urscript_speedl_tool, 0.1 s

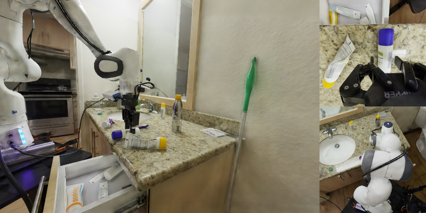R -127 196 562, 0 100 1, -58 -1 82, 56. Camera 229, 1 15 99, 100 -4 0

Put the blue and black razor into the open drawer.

speedl(in_tool([-0.030, 0.028, -0.167, 0.00, 0.00, 0.00]), a=5)
rq_move(87)
